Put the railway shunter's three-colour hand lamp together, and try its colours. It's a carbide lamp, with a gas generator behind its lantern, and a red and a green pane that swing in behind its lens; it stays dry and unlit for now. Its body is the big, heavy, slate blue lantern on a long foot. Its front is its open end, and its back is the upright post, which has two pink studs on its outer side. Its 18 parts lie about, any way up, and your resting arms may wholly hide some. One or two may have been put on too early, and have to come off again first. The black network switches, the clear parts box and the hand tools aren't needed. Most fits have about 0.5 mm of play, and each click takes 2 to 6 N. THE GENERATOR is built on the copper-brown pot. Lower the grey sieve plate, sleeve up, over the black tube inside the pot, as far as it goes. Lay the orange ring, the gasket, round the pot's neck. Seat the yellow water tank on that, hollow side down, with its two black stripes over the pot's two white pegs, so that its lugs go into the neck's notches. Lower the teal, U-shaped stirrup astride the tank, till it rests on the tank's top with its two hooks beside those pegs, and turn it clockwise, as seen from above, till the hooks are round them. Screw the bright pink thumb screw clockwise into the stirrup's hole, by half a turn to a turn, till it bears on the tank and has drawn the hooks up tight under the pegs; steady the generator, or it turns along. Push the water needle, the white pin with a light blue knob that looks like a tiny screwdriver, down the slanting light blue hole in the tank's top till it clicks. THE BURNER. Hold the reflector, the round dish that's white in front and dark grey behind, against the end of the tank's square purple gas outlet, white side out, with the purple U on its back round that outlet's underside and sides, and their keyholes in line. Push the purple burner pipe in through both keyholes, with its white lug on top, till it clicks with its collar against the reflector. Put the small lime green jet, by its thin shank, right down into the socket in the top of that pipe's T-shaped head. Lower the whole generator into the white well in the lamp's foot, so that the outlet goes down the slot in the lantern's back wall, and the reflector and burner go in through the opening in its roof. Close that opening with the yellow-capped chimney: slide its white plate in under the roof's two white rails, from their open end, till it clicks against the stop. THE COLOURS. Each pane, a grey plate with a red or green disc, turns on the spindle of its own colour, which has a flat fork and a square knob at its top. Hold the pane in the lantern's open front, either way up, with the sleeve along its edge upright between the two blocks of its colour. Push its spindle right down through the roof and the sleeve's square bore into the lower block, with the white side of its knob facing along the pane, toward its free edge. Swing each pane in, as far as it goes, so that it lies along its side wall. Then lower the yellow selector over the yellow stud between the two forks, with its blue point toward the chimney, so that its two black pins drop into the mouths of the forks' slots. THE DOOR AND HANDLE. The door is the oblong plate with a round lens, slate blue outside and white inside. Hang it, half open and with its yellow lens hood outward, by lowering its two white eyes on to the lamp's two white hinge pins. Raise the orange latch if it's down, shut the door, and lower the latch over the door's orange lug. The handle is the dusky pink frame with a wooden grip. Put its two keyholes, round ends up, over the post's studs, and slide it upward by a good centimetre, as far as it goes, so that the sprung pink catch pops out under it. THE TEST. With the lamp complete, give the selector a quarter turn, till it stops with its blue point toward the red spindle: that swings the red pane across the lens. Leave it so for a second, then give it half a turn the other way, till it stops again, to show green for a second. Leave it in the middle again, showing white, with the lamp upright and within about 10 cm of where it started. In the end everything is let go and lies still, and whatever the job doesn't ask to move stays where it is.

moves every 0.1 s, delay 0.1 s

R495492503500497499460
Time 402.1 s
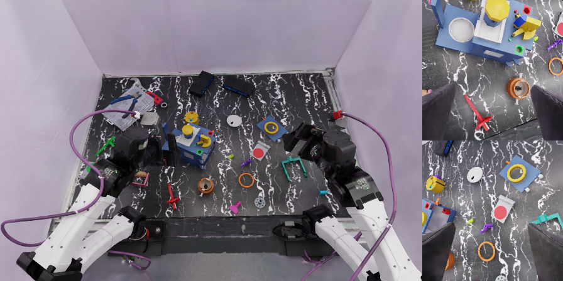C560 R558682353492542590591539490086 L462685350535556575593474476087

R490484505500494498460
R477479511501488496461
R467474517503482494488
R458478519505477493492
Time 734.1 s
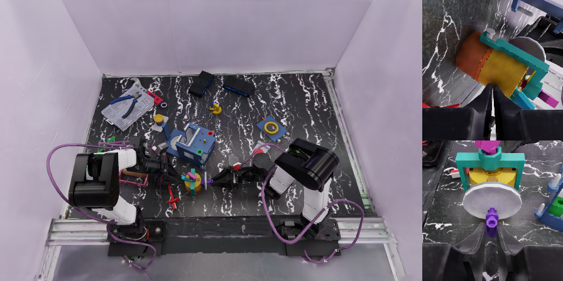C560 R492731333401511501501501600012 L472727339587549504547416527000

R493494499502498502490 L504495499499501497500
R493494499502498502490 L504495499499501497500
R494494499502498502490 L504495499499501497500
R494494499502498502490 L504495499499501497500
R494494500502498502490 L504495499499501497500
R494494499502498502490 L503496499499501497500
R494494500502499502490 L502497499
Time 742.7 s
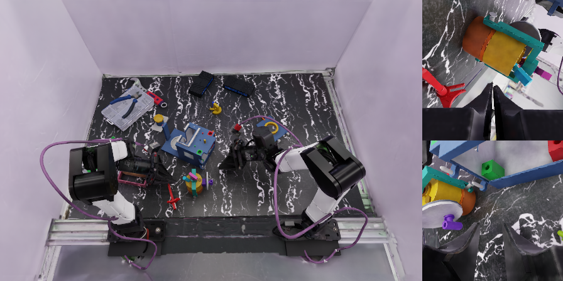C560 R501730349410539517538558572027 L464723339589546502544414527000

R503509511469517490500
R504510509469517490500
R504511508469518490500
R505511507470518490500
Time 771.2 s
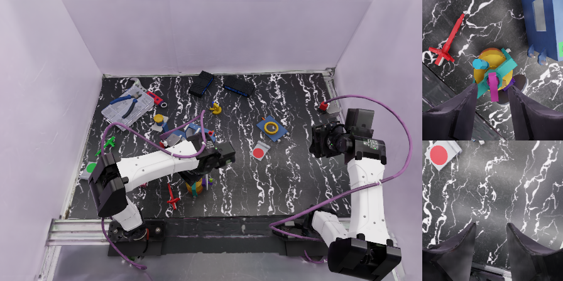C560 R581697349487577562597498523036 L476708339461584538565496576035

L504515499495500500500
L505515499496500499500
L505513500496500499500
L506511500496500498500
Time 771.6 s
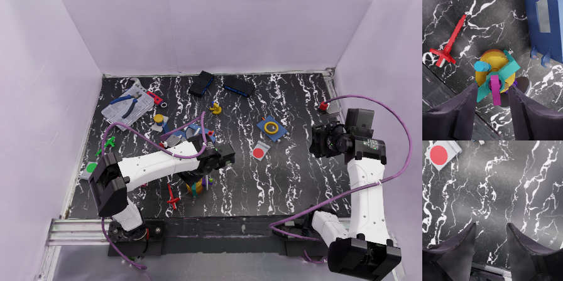C560 R581697349487577562597498523036 L475710339460584537565497576035

L506508500496500498500
L506508500496500499500
L505507500496500499500
L505507500496500499500
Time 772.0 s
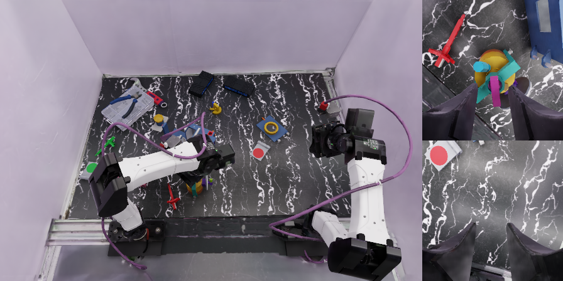C560 R581697349487577563597498523036 L475710339460584537565497576035

L505506500497500499500
L504504500
L503502499
hold
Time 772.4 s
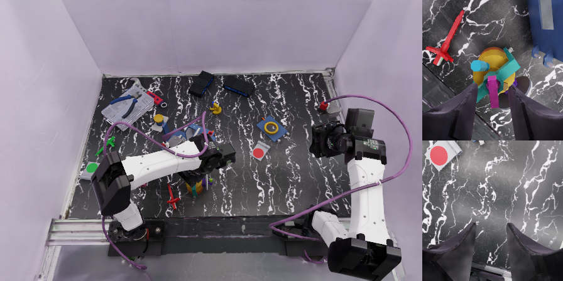C560 R581697349487577563597498523036 L477712339461585535565499576035

hold
hold
hold
L500499500500500500466
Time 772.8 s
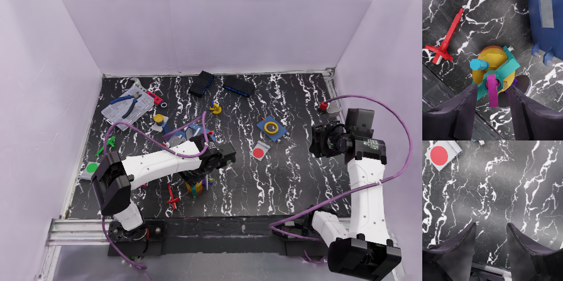C560 R581697349486577563597498523036 L477712339461585534565499576035

L500499500500500500466
L500499500500500500478
L500499501500500500492
L500500501500500500492
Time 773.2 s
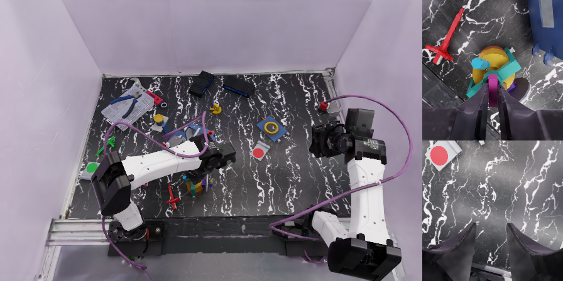C560 R581697349486577563597498523036 L477712339461586534565499576009

L500500501500500500492
L500492500
L500485500
L505478503502500497492
L509471505503500495492
L507473506504500495492
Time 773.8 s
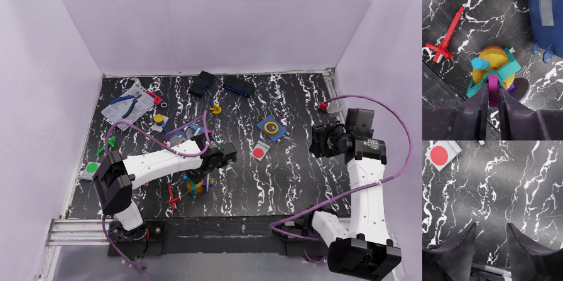C560 R581697349486577563597498523036 L478711339462586534565499576009

L503478505504500497492
L498485502
L496487501
L497487501
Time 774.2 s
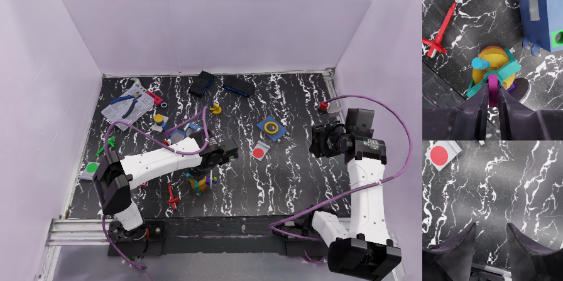C560 R581697349486577563597498523036 L480709340464587534565496576009

L498487502
L498488502
L499490503
L499493503
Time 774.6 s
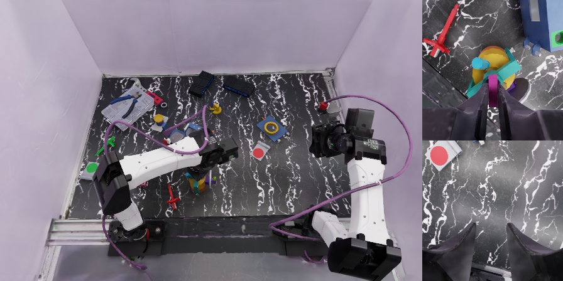C560 R581697349486577563597498523036 L480707340464587534565497576009

L498494503
L499495503
L499496503
L500497502
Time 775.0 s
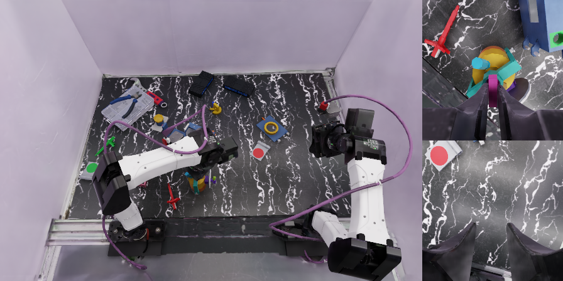C560 R581697349486577563597498523036 L479706340464586535565496576009

L500498502
hold
hold
hold
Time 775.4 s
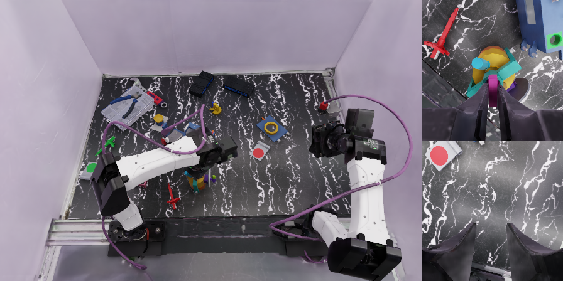C560 R581697349486577563597498523036 L479705340464586536565495576009

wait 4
L502501500
hold
R495492507502498501500 L500491500501506498492
R491484514503495502500 L498482501504511497492
R482481525506492504500 L496478502504513497492
R475484533507489505500 L495477503505513497492
R468488537508487506500 L495482505505513499492
R476492529506491506500 L497491504503510501492
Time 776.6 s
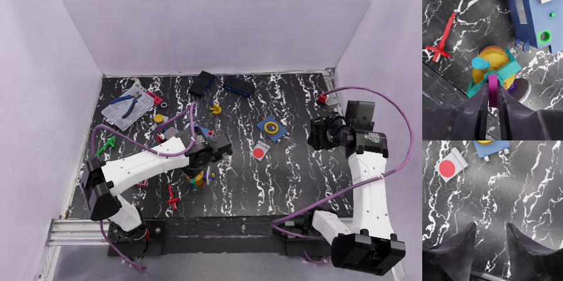C560 R577692356480573565595498530036 L478699340471586542570489570009

R475491531508491507500 L497492505503509501492
R471488531510491507500 L496492506503509501492
R463488537512488508500 L495489507504509500492
R470491530509491507500 L496491507504507499492
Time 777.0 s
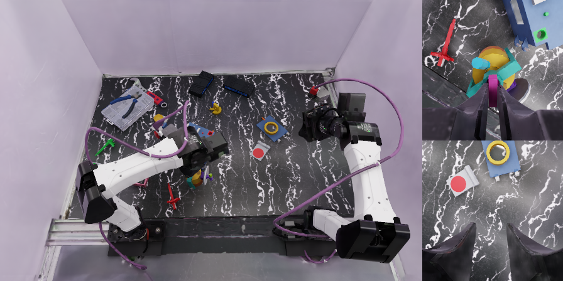C560 R572691363472570566592501538036 L477696340474585545575489565009

R469492528509491508500 L494489509504508500492
R466491528509490508500 L492489510503508501492
R458492530510487509500 L489487512503509502492
R453495530510485510500 L486484514503510502492
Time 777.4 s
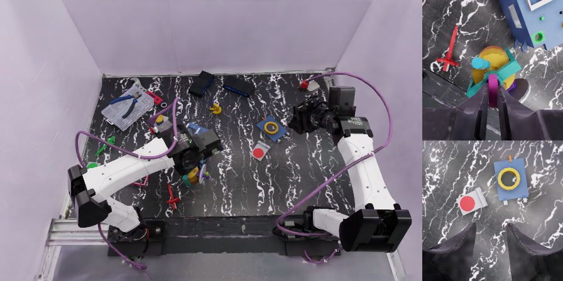C560 R562690372460562568587502549036 L473692341477585548579488560009

R451494528510485510500 L484482516503510502492
R452494525510486510500 L483481517503511503492
R449497520510485510500 L481482519502510504492
R449499517509485511500 L479483521500510505492
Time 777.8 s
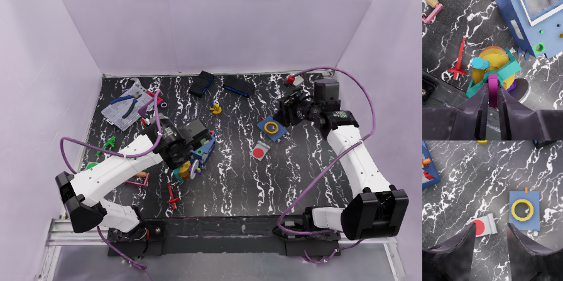C560 R550689380446553565578504562036 L467688344478584550583489555009

R450501514508485510500 L480485522499510505492
R449506509507485510500 L480486525497510505492
R448509506506484510500 L482488527496510504492
R449510502505485510500 L485489528495510503492
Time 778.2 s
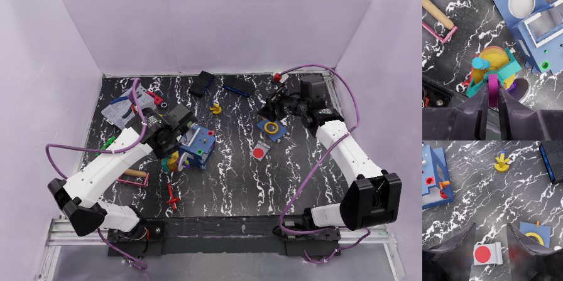C560 R536689385433542560568503573036 L458682351475583550585494553009

R449509499505484510500 L491493530495510502492
R449510495506484510500 L497498531495510501492
R451510493505484509500 L502501530496509500492
R451512488505483509500 L506502531498508498492
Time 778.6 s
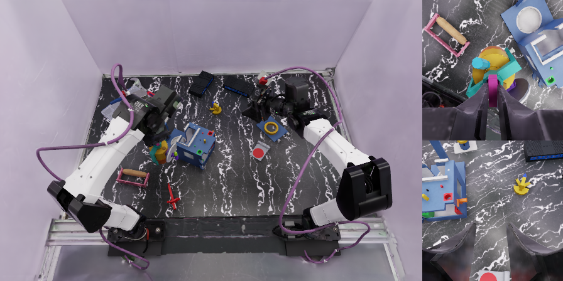C560 R523690387422535553557503582036 L451679356472584548586499551009

R451513486505483509500 L510501533500508497492
R454515483504484509500 L512500534502507495492
R455517479504484509500 L514501534502506495492
R457519476504484509500 L515501534503506495492
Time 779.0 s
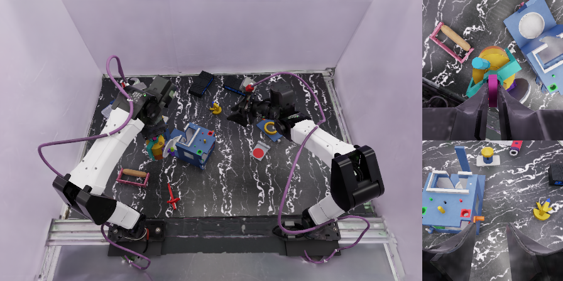C560 R508694384411525539541502591036 L448678362472585545587503549009

R458520474504484509500 L516501533503505495492
R465523475503485508500 L517501535503505495492
R472525476503488507500 L518501537503505495492
R483518483501492505500 L519501539503504495492
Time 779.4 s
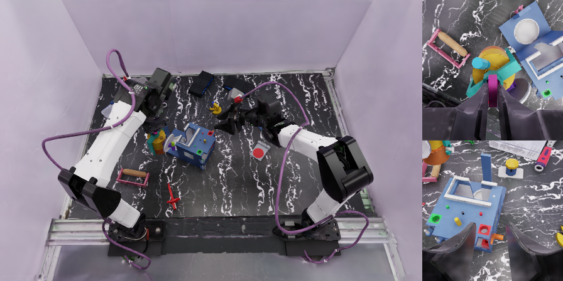C560 R496700378405518526526500596036 L449678367472585545588503548009

R490511487501496503500 L520502539503504495492
R494504491500498502500 L521502538503504495492
R496504492 L521502537503504495492
R497507491 L520502535503504495492
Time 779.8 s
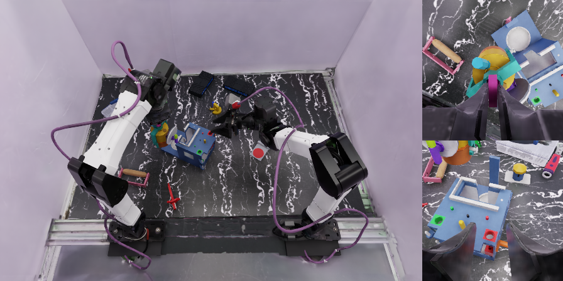C560 R494702377404514522522498597036 L451678374472585545588503548009

R497507491497499500500 L519503532503504495492
R498507492497499500500 L517504528503504496492
R499505495 L515504522503504496492
R500502499 L515503521503504496492
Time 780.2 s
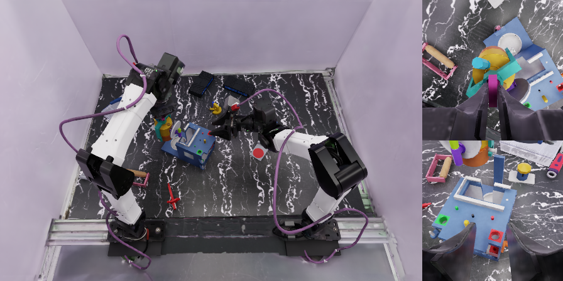C560 R493703375403514521521499598036 L454678380473585545588503547009

L515502522503503496492
L517502524503503495492
L517503523502503496492
L516505521502503496492
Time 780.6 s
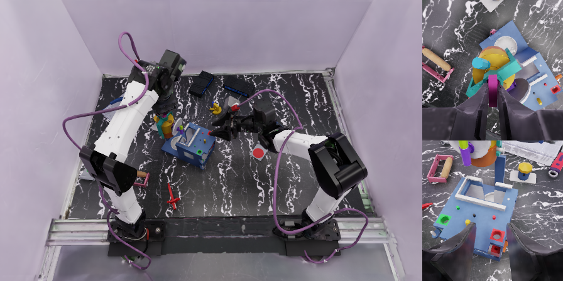C560 R493703374403514521521500598036 L455677383474585546588502547009

L514504517501503496492
L512504514502503496492
L512503512502503496492
L511503512502503496492
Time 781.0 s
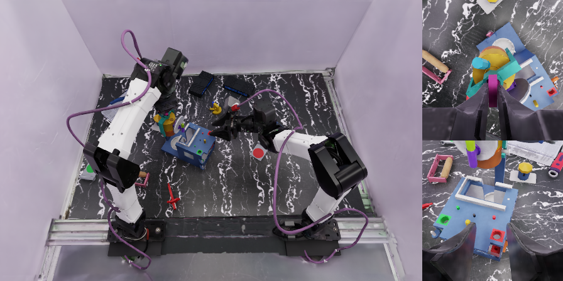C560 R493703374403514521521500598036 L456678385474585546588502547009

L511503512502503496492
L511503512502503496492
L511503511502503496492
L510502511502503497492
L507500509503502497492
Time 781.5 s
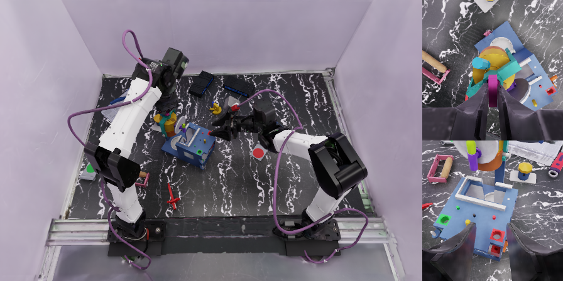C560 R493703374403514521521500598036 L457679385476586546589501546009

L504499506503501498492
L502498503
hold
L499499498
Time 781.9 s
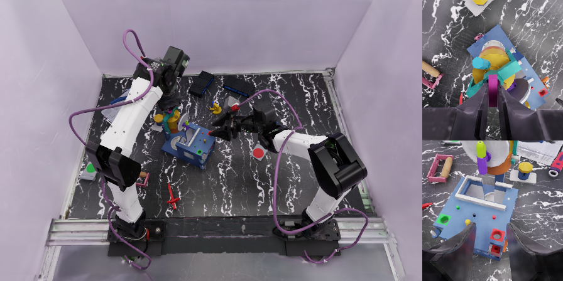C560 R493704374403514521521500598036 L459679388478585548590498544009

L498500497
L498500497
L498500497
L498500497
L498500497
L498500497
L498500497
L498498498
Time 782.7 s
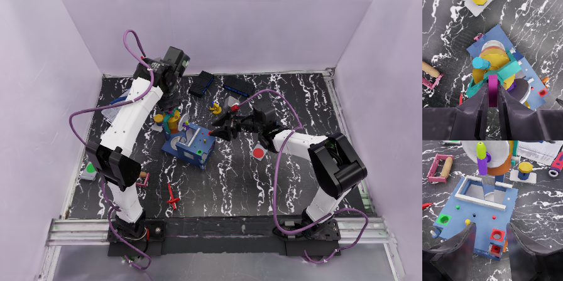C560 R493704374403514521521500598036 L459679388478585548590498544009

L498497498
L499497499
L499497499
L499498499
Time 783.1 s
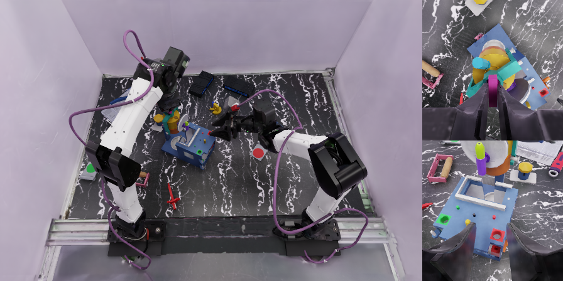C560 R493704374403514521521500598036 L459679388478585548590498544009

hold
hold
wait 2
L500508500
L500515500500498500492
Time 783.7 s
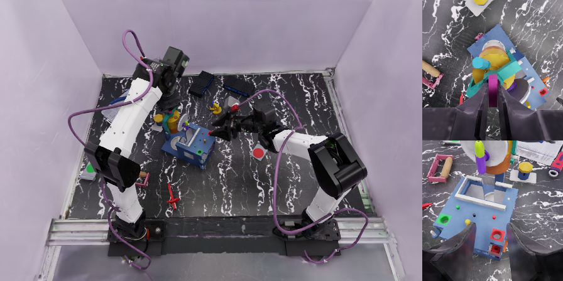C560 R493704374403514521521500598036 L459678388478585548590498544009

L500514501
L502513503
L504509507503498499492
L505510507504498498492
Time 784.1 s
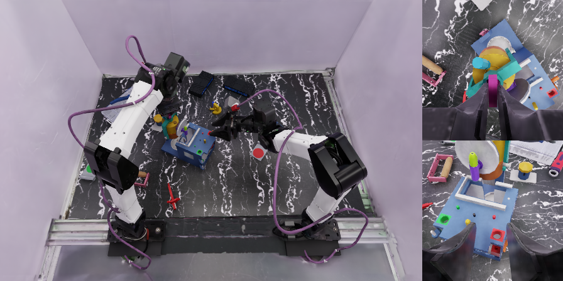C560 R493704374403514521521500598036 L458684386477586545589501545009

L504506507503498499492
L504506506503498499492
L505505505503499499492
L505507505503499499492
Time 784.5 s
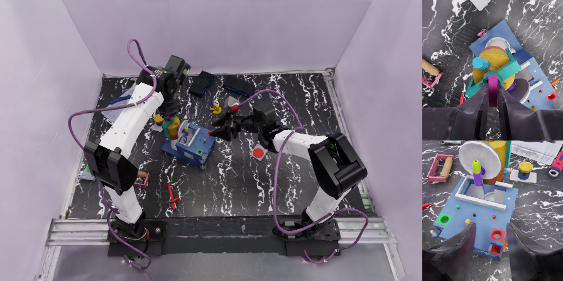C560 R493704374403514521521500598036 L459686386477586545589500546009

L506509503
L506507503
L505504504503499499492
L505500504503499499492
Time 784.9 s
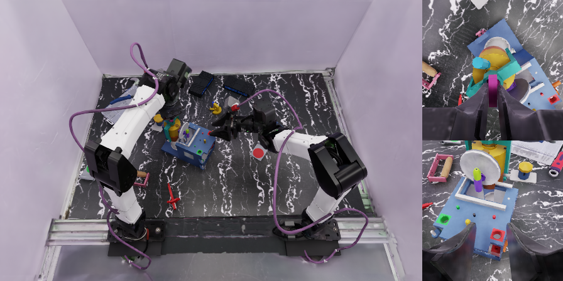C560 R493704374403514521521500598036 L459689386477586545589500546009

L504498505503499499492
L503498504503500500492
L503498504
L503499503
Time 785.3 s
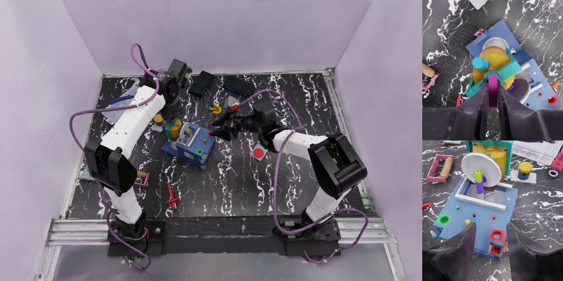C560 R493703374403514521521500598036 L460689386477586546589499547009

L502499502
hold
hold
hold
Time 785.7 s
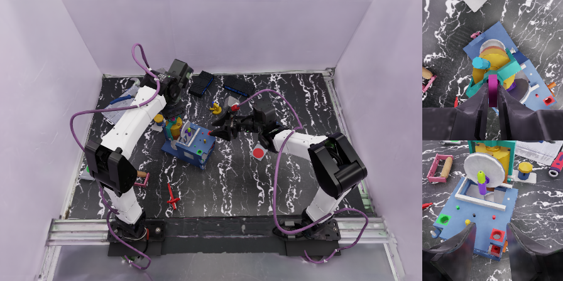C560 R493703374403514521521500598036 L460689387477585548589498546009

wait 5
L501500500
L501501500
L501503500
L501504500
L500505500
L501505501
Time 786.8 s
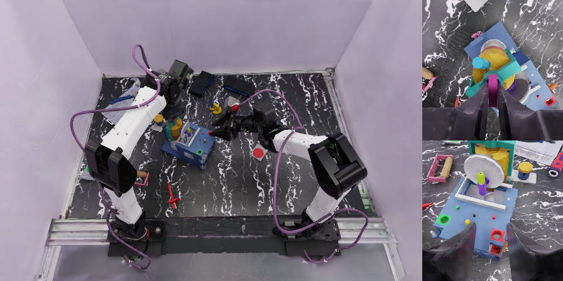C560 R493703374403514521521500598036 L460690387476585547589499546009

L501504501
L501504501
L501504501
L501504501
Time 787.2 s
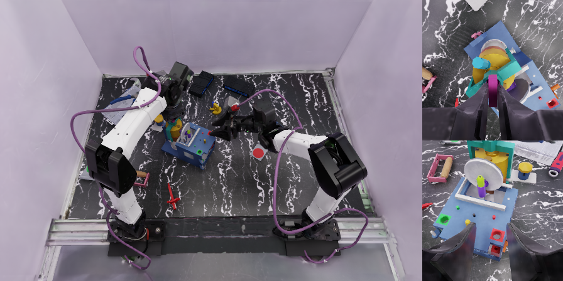C560 R493703374403514521521500598036 L460691387476585547589499546009

L501504501
L501504501
L501504501
L501503501
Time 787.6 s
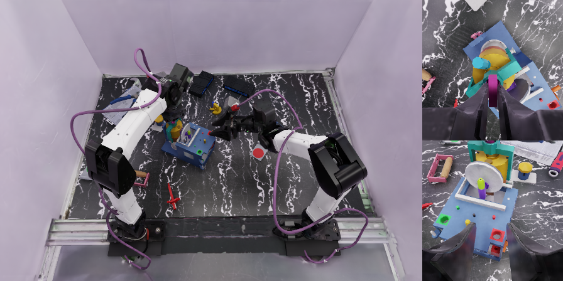C560 R493703374403514521521500598036 L460693387476585547589499547009

hold
hold
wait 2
L500505500
L500511500
